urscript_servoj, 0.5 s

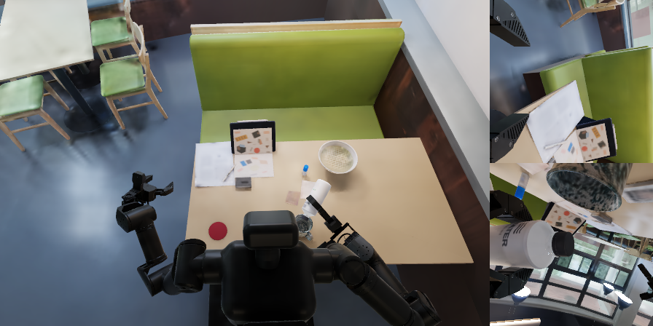R joints 56 -44 -17 -125 78 -10 -28, 341 -224 181, 81 58 5, -25 27 93, 66. L joints -1 26 35 -112 -11 52 -69, 481 464 139, 76 -29 -59, -36 -93 0, 108. Camera -171 49 1343, 52 1 -85, -2 -100 -2
servoj([0.9709, -0.7625, -0.2967, -2.1882, 1.3681, -0.1726, -0.4861]) # right
rq_move(99) # right
servoj([-0.0128, 0.4610, 0.6120, -1.9538, -0.1895, 0.9078, -1.2013]) # left
rq_move(0) # left

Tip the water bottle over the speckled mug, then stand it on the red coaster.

servoj([1.0533, -0.8449, -0.3867, -2.2703, 0.9473, -0.3178, -0.2547]) # right
rq_move(193) # right
